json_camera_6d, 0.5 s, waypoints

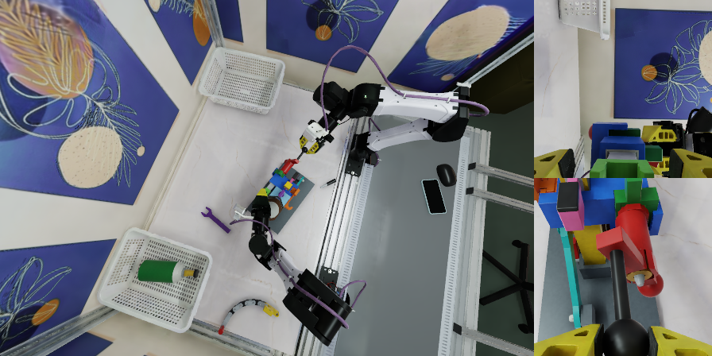R 139 -104 693, -56 69 46, -71 -69 15, 21. L -13 52 699, 8 -97 22, -4 -23 -97, 49. Camera 847, -1 -23 -97
{"right": {"position": [0.139, -0.104, 0.693], "rotation": [-0.419, 0.239, -0.876, -0.712, -0.685, 0.153], "gripper": 0.021}, "left": {"position": [-0.013, 0.052, 0.699], "rotation": [-0.996, -0.070, 0.057, -0.040, -0.228, -0.973], "gripper": 0.049}}

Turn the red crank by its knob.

{"right": {"position": [0.116, -0.122, 0.694], "rotation": [-0.424, 0.249, -0.871, -0.710, -0.688, 0.149], "gripper": 0.000}, "left": {"position": [-0.046, 0.091, 0.687], "rotation": [-0.998, 0.030, 0.047, -0.055, -0.350, -0.935], "gripper": 0.049}}
